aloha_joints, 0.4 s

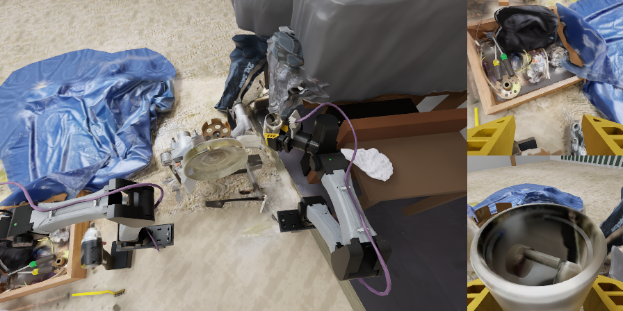R joints 0 43 38 -15 -47 -14, 251 -190 472, 65 73 -23, 75 -67 -1, 55. L joints 95 60 53 -44 19 8, 30 595 400, 27 63 -73, 96 -23 16, 51. Camera -173 -31 1107, 47 -3 -88, -11 -99 -2
[1.660, 1.042, 0.932, -0.776, 0.336, 0.141, 0.55, 0.001, 0.747, 0.663, -0.266, -0.816, -0.247, 0.59]

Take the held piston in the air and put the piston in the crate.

[1.479, 0.883, 0.994, -0.850, 0.411, 0.213, 0.60, 0.001, 0.747, 0.663, -0.266, -0.816, -0.247, 0.15]
